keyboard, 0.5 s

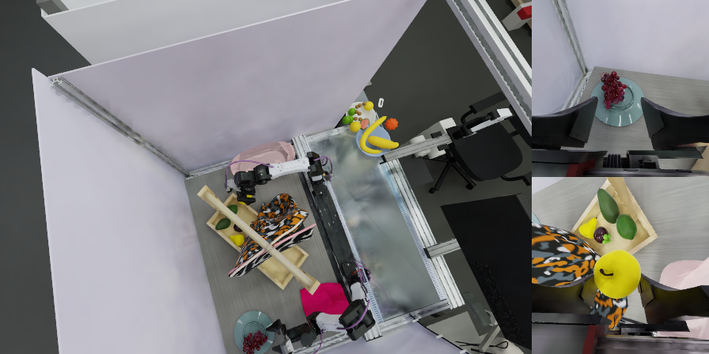R -112 1228 182, -48 78 -40, -23 33 92, 74. L 22 1287 -514, -93 6 -35, -36 -11 93, 85. Camera 1432, 0 97 23, 100 0 0

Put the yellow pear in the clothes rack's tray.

R> a17 f64 s67 i10 q12 l4 x31
